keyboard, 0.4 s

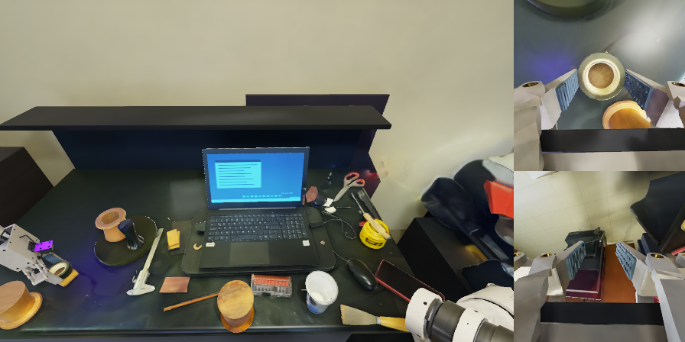R 355 586 53, 46 87 -19, 22 9 97, 44. L -584 636 335, 14 99 9, 52 0 -85, 57. Base. Camera 676, 0 61 79, 100 0 0

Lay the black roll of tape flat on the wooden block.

L> a1 f4 x41
